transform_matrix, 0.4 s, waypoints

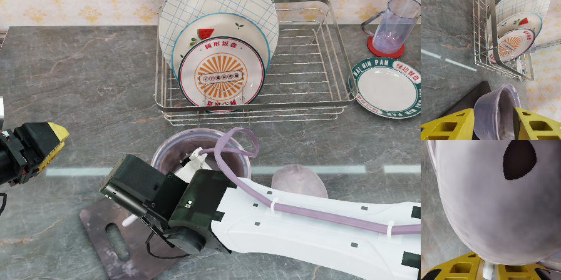R 237 104 108, 44 34 -83, -52 -66 -55, 7. L 321 254 176, 68 -64 -36, -3 -51 86, 30. Camera -9 5 707, 52 0 -85, 0 -100 0
right matrix: 0.733 -0.516 0.442 0.237 -0.670 -0.660 0.340 0.104 0.116 -0.546 -0.830 0.108; gripper: 0.007
left matrix: 0.734 -0.027 0.679 0.321 0.575 -0.506 -0.643 0.254 0.361 0.862 -0.356 0.176; gripper: 0.030

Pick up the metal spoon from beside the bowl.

right matrix: 0.761 -0.369 0.533 0.264 -0.648 -0.427 0.630 0.103 -0.004 -0.826 -0.564 0.162; gripper: 0.000
left matrix: 0.824 0.003 0.566 0.287 0.543 -0.287 -0.789 0.218 0.160 0.958 -0.239 0.184
